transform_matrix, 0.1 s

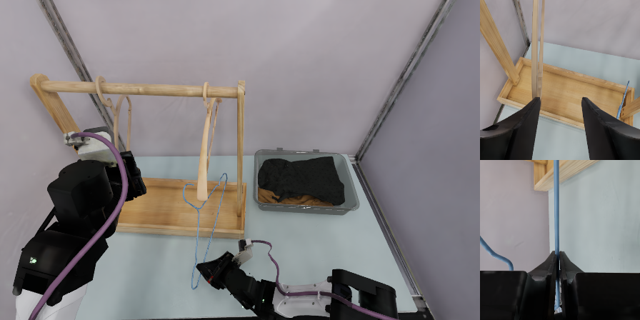R 205 161 117, 69 66 -28, -1 -38 -92, 4. L 301 305 467, 95 20 -24, 21 -98 3, 47. Camera -44 53 887, 67 -2 -74, -2 -100 1
right matrix: 0.720 -0.014 0.694 0.205 -0.646 -0.380 0.662 0.161 0.254 -0.925 -0.283 0.117; gripper: 0.004
left matrix: 0.226 0.211 0.951 0.301 0.079 -0.977 0.198 0.305 0.971 0.031 -0.238 0.467; gripper: 0.047

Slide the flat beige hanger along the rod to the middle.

right matrix: 0.721 -0.014 0.692 0.205 -0.644 -0.380 0.664 0.161 0.254 -0.925 -0.283 0.117; gripper: 0.000
left matrix: 0.252 0.215 0.944 0.304 0.064 -0.977 0.205 0.336 0.966 0.009 -0.260 0.464; gripper: 0.048
